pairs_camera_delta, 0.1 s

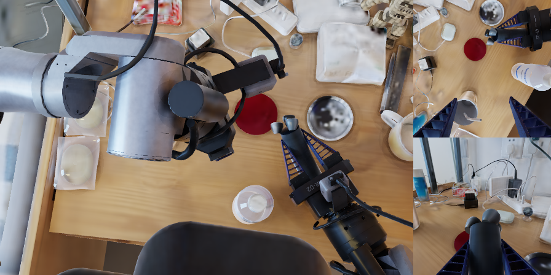R 158 2 1059, -52 -83 21, 86 -51 7, 38. L 19 -33 852, 32 2 95, 39 91 -15, 68. Camera 1119, 0 -16 -99

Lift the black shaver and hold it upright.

R: position x=-7 y=-9 z=+5 rotation rx=-3.8 ry=+2.5 rz=-2.5 grip=-38 | L: position x=+0 y=+0 z=+0 grip=-1
